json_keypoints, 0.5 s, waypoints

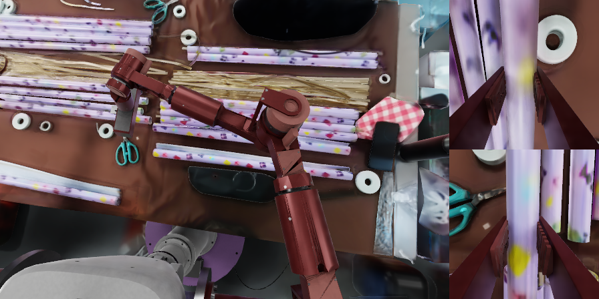R 485 175 65, 1 34 -94, 100 -4 0, 23. L 505 687 69, -1 -17 -98, -100 4 0, 23. Base. Camera 291 -210 820, 14 6 -99, 8 -100 -5
{"right": {"points": [483.1, 134.4, 178.0, 463.3, 175.7, 65.1, 506.0, 174.1, 65.1]}, "left": {"points": [505.3, 707.9, 187.1, 483.1, 687.8, 68.9, 526.3, 686.2, 68.9]}, "base": [0.0, 0.0, 0.000]}

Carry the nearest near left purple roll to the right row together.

{"right": {"points": [484.7, 104.7, 180.5, 467.2, 146.0, 67.6, 505.5, 145.1, 67.8]}, "left": {"points": [505.1, 678.7, 186.9, 485.6, 658.4, 68.7, 523.7, 657.3, 68.8]}, "base": [0.0, 0.0, -0.001]}
